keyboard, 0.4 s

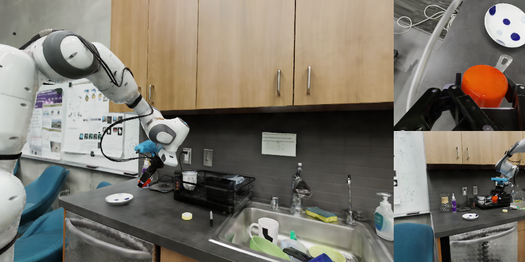R -244 241 888, -56 81 19, 12 -14 98, 51. Camera 517, 0 0 100, 100 -2 0

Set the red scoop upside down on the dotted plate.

> a39 r17 w21 i1 l16 x41
